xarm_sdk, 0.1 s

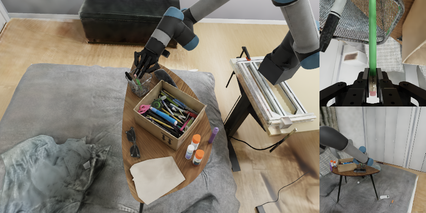R 831 -91 165, 76 37 -53, -50 86 -11, 8. Camera 1004 483 783, -24 -51 -82, -90 43 0
arm.set_servo_cartesian([831.0, -91.2, 164.7, -168.7, 57.2, -140.3])
arm.set_gripper_position(84)

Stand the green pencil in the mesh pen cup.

arm.set_servo_cartesian([830.2, -90.9, 162.8, -169.1, 57.3, -140.7])
arm.set_gripper_position(242)
